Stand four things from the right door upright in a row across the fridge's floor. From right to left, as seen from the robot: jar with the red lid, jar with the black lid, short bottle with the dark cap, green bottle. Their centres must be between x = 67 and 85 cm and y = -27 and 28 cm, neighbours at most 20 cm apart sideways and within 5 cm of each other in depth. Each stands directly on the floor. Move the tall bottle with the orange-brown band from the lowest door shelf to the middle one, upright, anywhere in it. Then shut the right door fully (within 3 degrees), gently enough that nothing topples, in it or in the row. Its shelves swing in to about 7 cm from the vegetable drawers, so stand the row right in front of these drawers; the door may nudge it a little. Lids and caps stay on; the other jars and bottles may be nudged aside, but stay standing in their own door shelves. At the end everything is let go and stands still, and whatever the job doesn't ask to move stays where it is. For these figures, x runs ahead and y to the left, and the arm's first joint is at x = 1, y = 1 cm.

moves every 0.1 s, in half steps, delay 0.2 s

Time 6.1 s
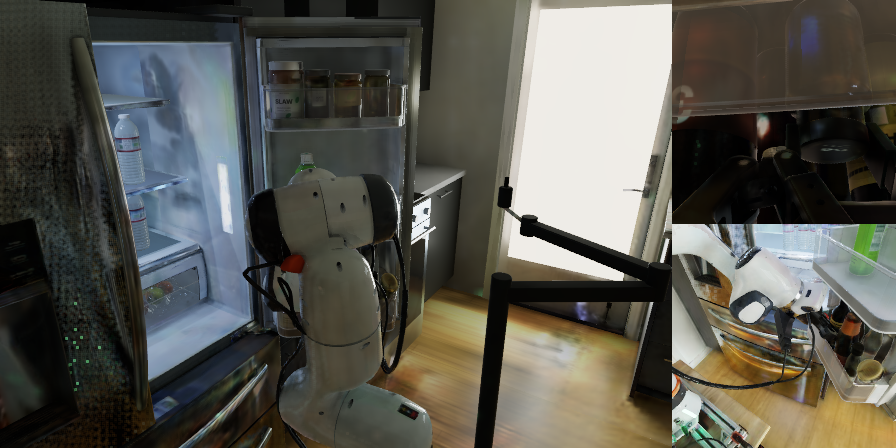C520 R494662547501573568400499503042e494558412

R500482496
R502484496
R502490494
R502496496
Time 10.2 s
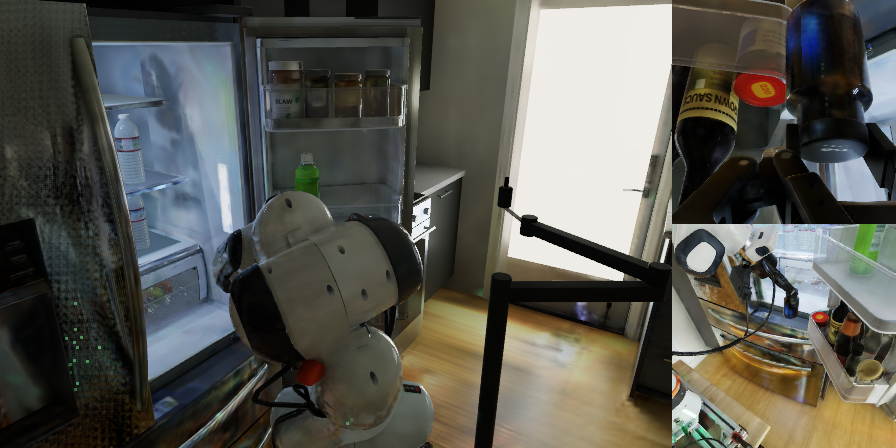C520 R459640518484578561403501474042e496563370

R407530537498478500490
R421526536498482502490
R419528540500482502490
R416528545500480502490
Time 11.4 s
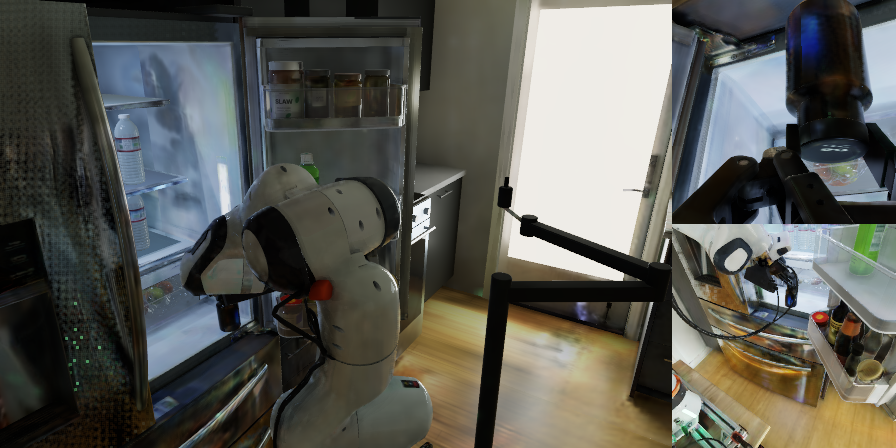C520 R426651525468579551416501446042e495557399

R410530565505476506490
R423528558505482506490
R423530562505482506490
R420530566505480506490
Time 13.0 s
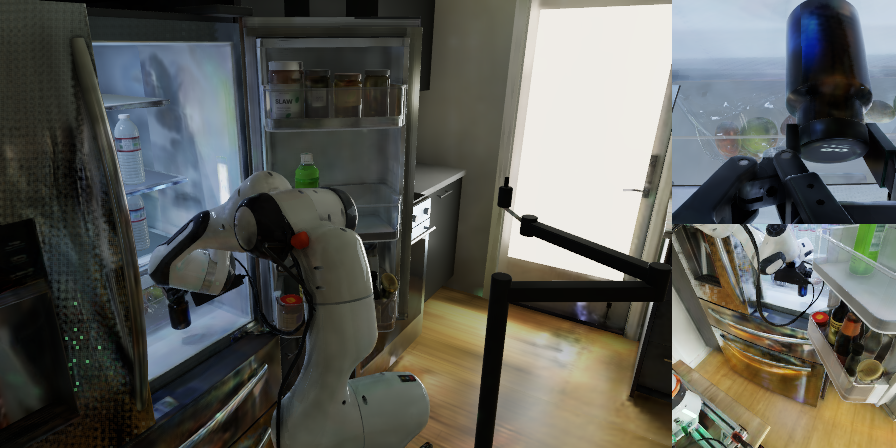C520 R386663548448575542438500422042e482570440

R447548566
R455542559
R464538551
R470534544
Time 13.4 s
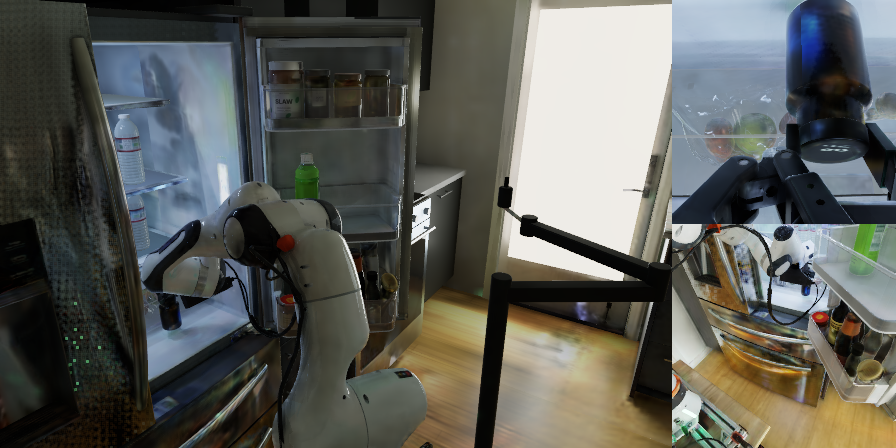C520 R377668554447574542438500422042e476577447

R477530536
R486526529
R492522523
R496526520
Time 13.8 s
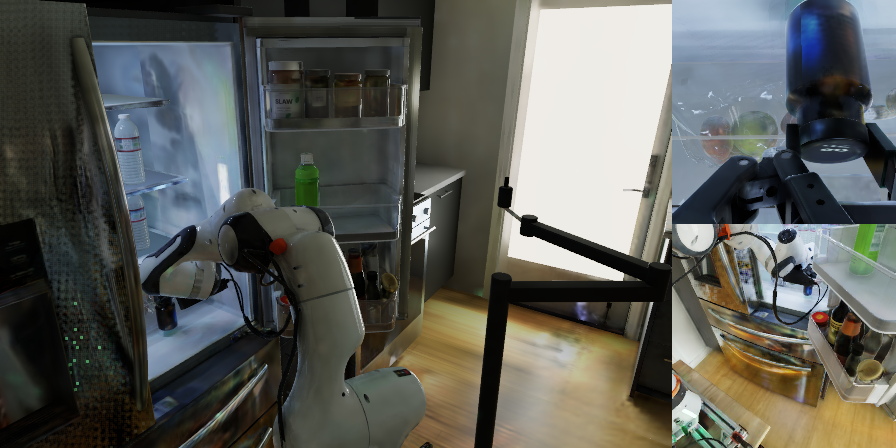C520 R373671558447573542438500422042e473581450

R499530518
R501534514
R499534512
R499528510
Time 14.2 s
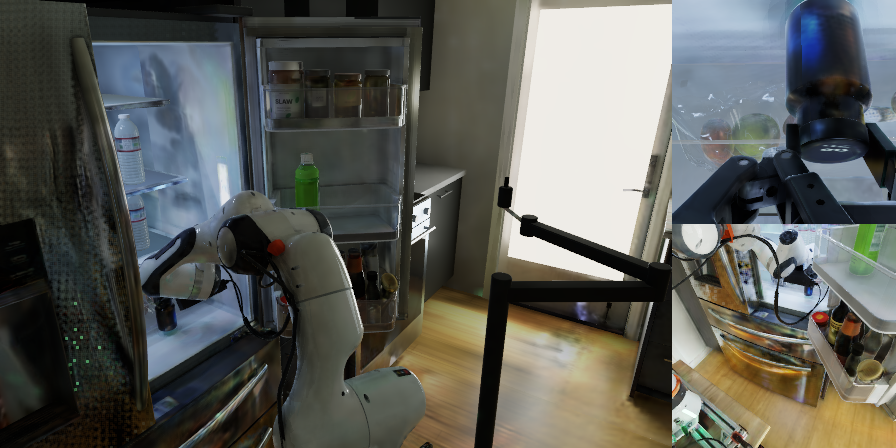C520 R373673559447574542438500422042e472583452

R499520512
R499514512
R499510512
R499510510
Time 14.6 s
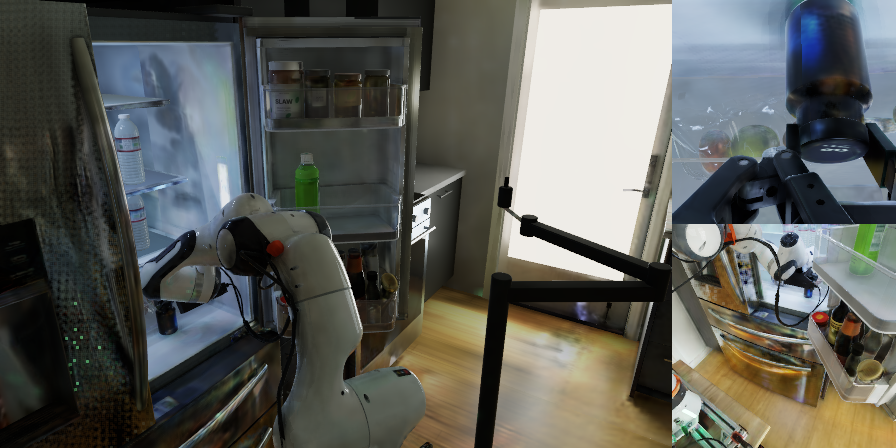C520 R373675559448574541438500422042e472584453

R499510510502502502518
R499508510502502502518
R501508508502502502518
R502508504500502500512
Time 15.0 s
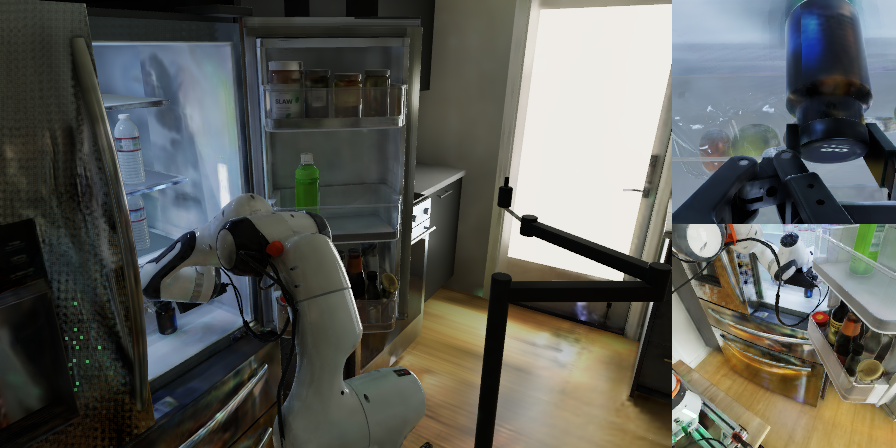C520 R372675560448574542437500422045e472584453

R502508500
R502504498
hold
hold
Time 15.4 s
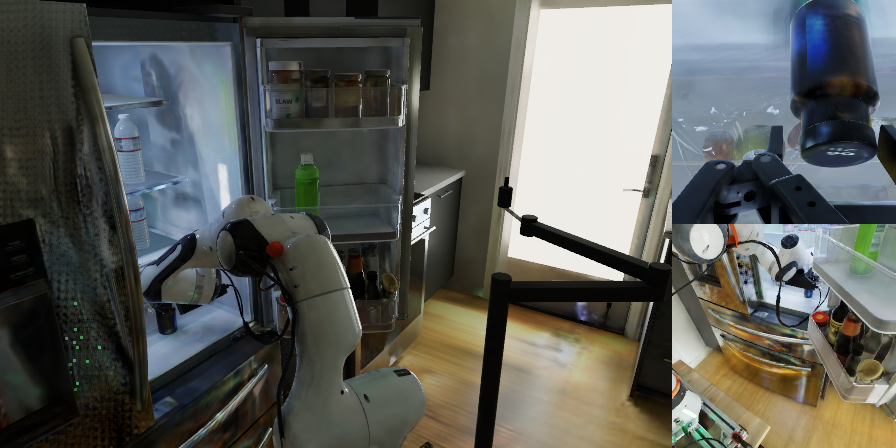C520 R373676561448574543437500423060e471585454

hold
R515482487
R530462476
R552440458
R569424441
R586426429498504498500
R596434424496508496500
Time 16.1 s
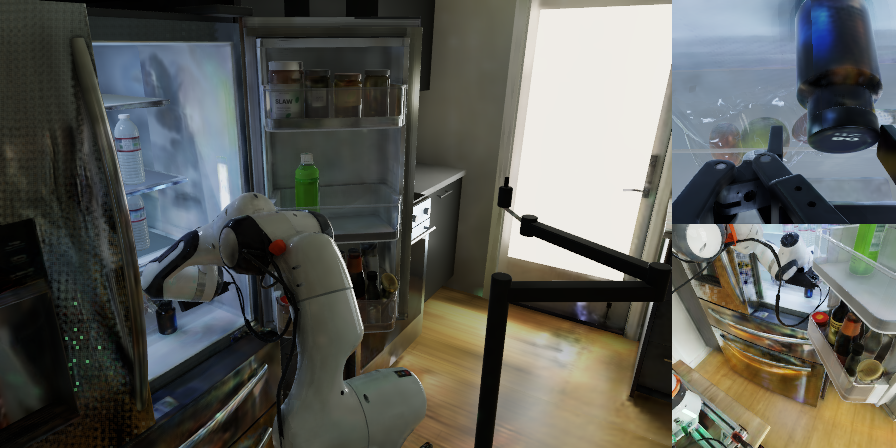C520 R375672561447573543436500423060e474583452

R601446422496512494500
R603454420496516496500
R605460422494518496500
R608460426494520496500
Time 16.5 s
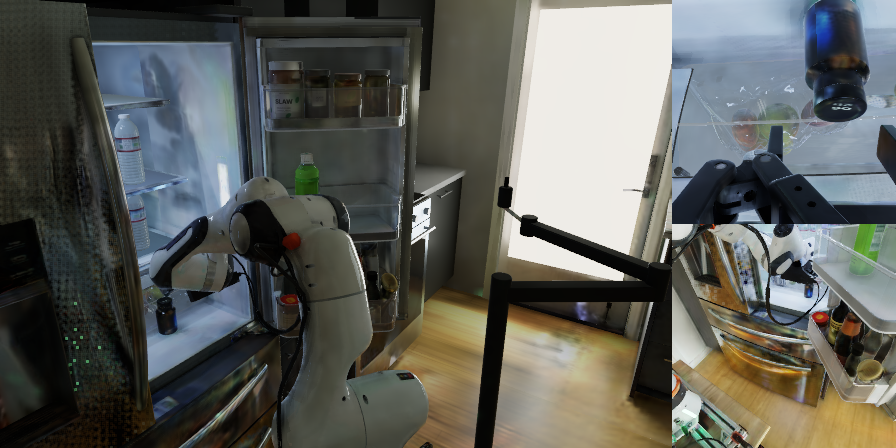C520 R385662555449573546433500426060e480573444

R589470439496516496500
R589468439496518498500
R589468437496518498500
R596464435496520498500
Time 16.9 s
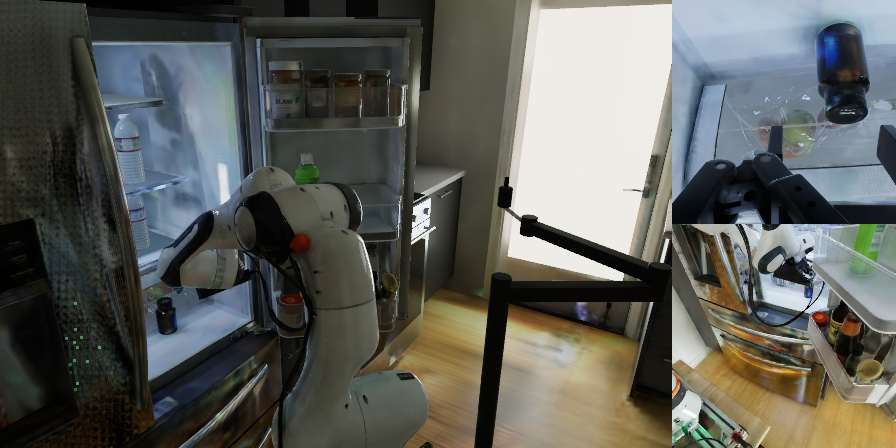C520 R396657549454574549427500431060e485566433

R579470442496514498500
R583468440496516498500
R587470439496516498500
R597468436496518496500
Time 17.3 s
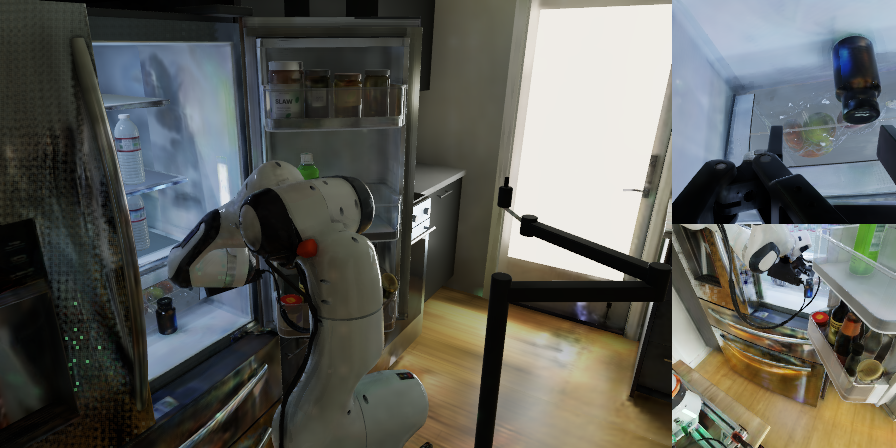C520 R407652544458574552422500438060e489561424

R583476442496514496500
R589478443494516498500
R597482442494518498500
R607482442494522498500
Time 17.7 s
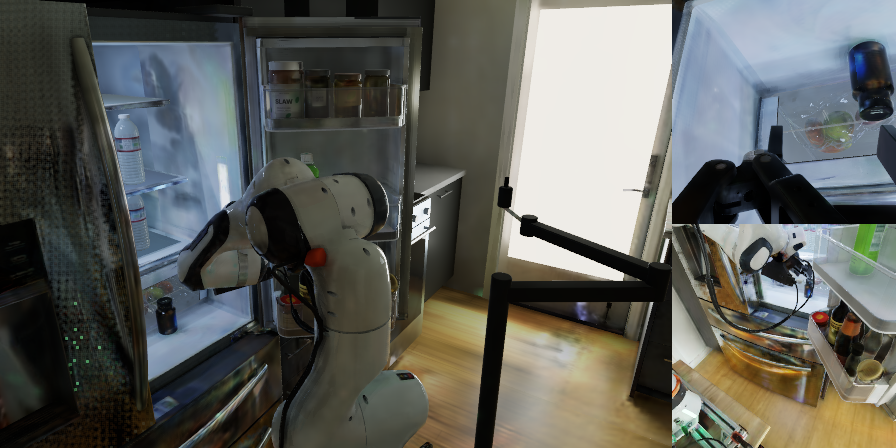C520 R416648540462574556417500444060e493559415

R590486449494518498500
R593490447494518498500
R597492448496518500500
R607494448496522500500
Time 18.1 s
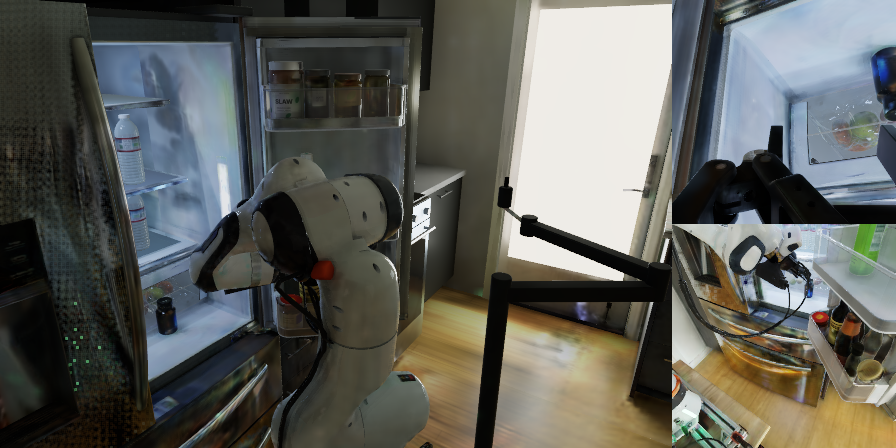C520 R427645536467574559412499452060e497557406

R590496455496518500500
R594500455498520500508
R596504458498520502508
R608508459500524504506
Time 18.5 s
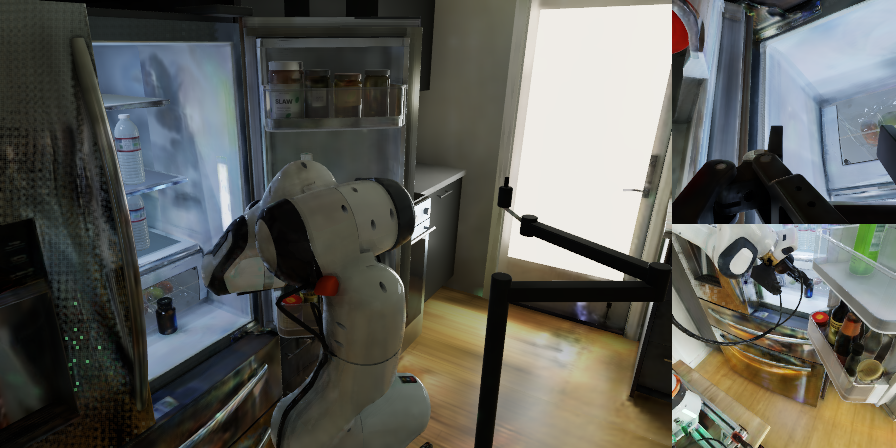C520 R439644533472574561408498460061e500557398

R587506463500518502500
R589510469502520504505
R592514473504522506505
R602520478505524508500
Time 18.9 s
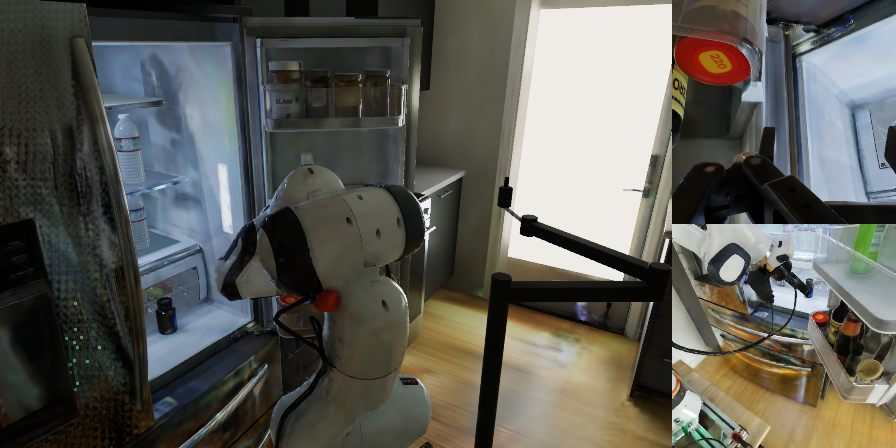C520 R451645530477574564405497469069e501557391

R584518479504520506500
R573528494504518506500
R562532507504516506500
R557538517502516506500
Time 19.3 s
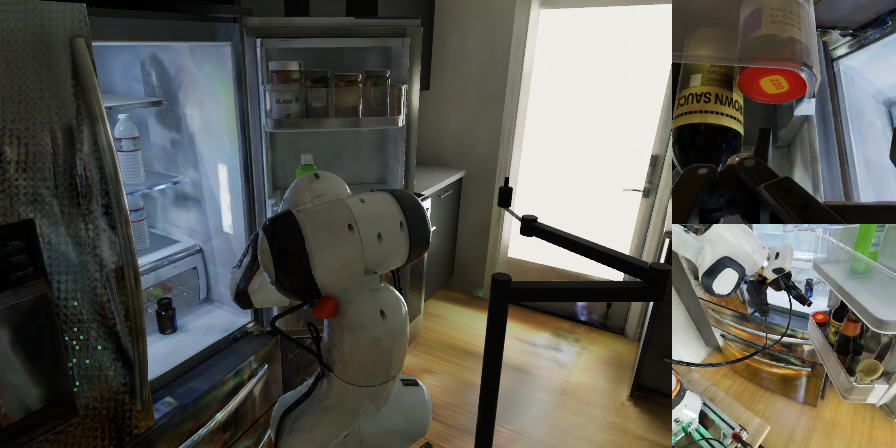C520 R463647530481572567403495478073e502558389

R550542522502514504500
R539536519500512504500
R527532518500508504500
R516526519500506502500
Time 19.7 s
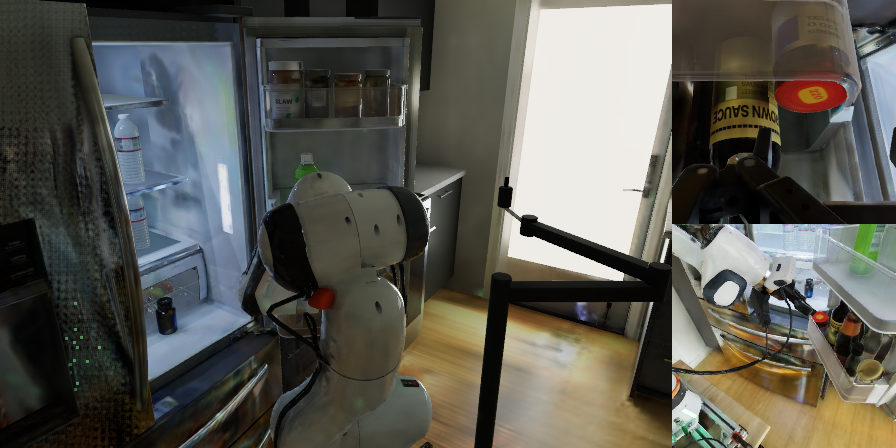C520 R470651532484570570401494484073e502557393

R511522519
R504518520
R504516520
R506516521
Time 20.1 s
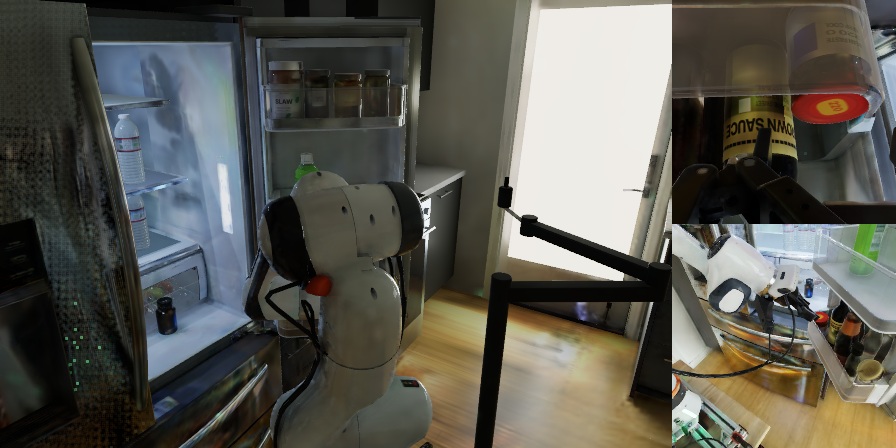C520 R472655535485569570401493486073e501557398

R507516519498504502500
R507514517
R507510513
R509506509
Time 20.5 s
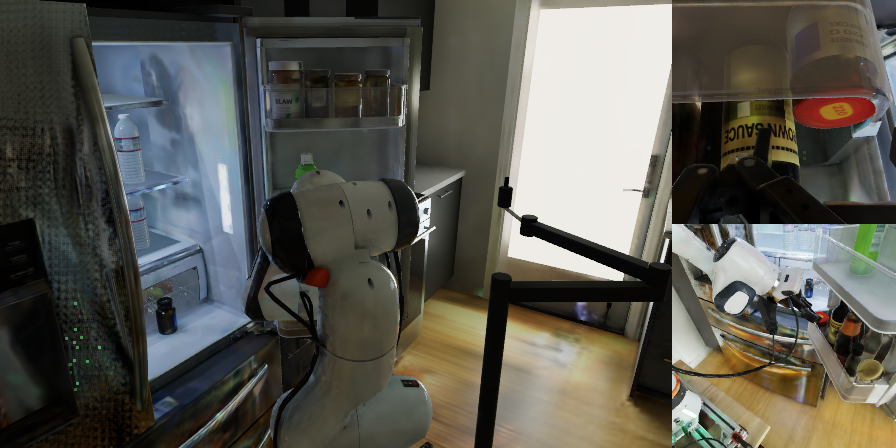C520 R472657537485570570401493486073e500557402

R510504505
R510502503
R510502501
R510502501
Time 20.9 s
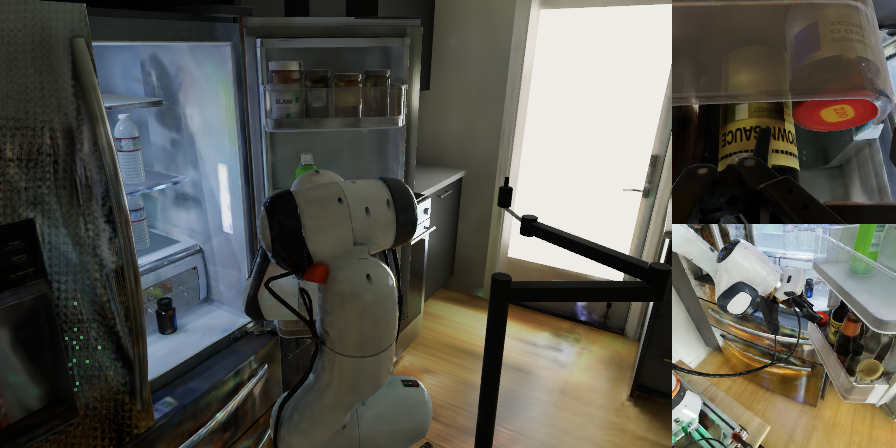C520 R471658538485570570401493487073e500557404

R508502501
R506502500
R504502500
hold
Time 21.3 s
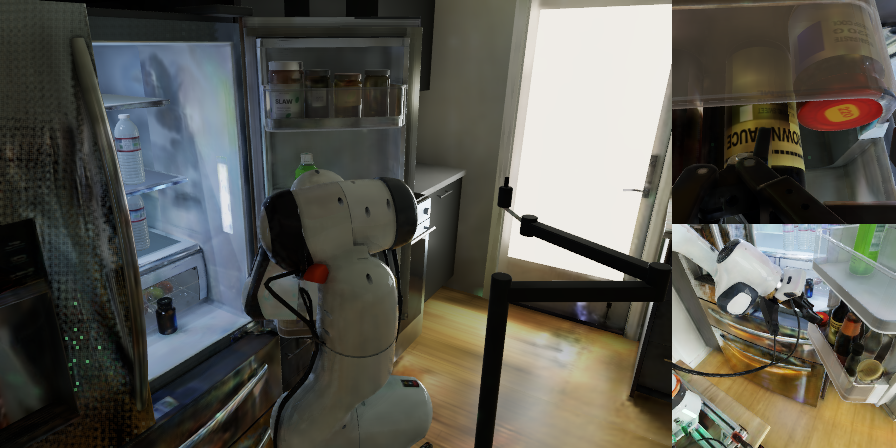C520 R472658538486570570401492488073e500557404

hold
hold
hold
hold
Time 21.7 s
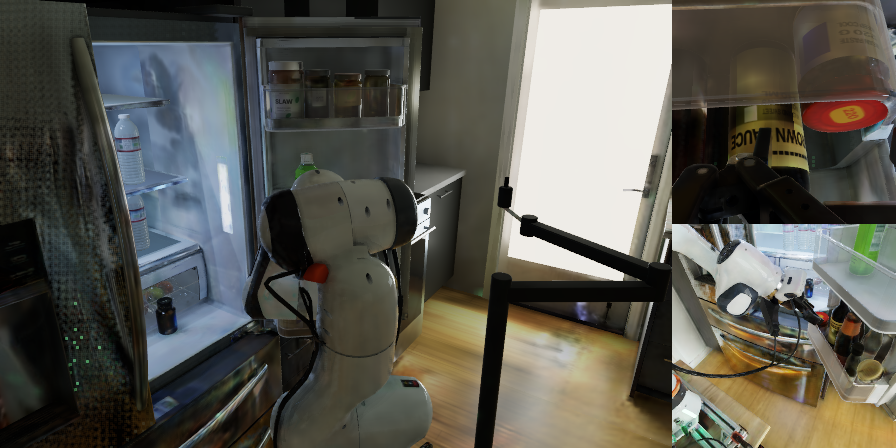C520 R473658538486570570401492488073e500557404

R495506512502508506500
R494514526503514512500
R493522538503522518500
R492528546502526522500
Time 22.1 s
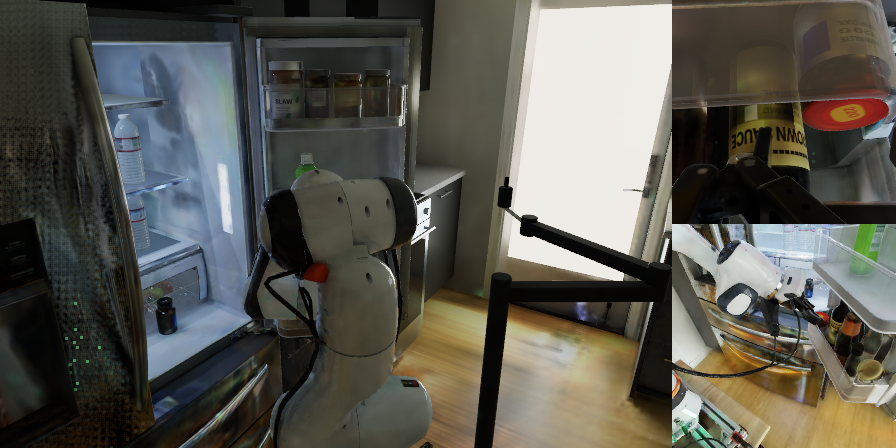C520 R473658539486569571401491489073e500557405

R490528553502526524500
R489528557504526524500
R491524563506522523500
R491520567510518521500
